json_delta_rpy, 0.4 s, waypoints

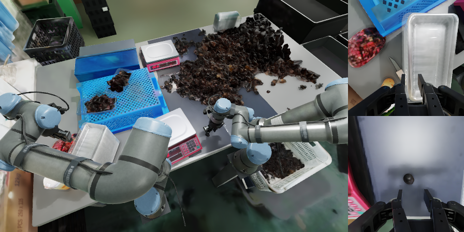R 247 -189 73, 0 1 -100, 0 -100 -1, 41. L 391 581 308, -4 -8 -100, -53 -84 9, 25. Camera -90 207 1055, 47 -19 -86, -37 -93 0

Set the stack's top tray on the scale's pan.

{"right": {"position": {"x": -1.4, "y": -3.2, "z": -11.8}}, "left": {"position": {"x": 0.0, "y": 0.0, "z": -0.2}, "rotation": {"roll": 0.0, "pitch": 0.0, "yaw": -0.1}, "grip": 0.28}}
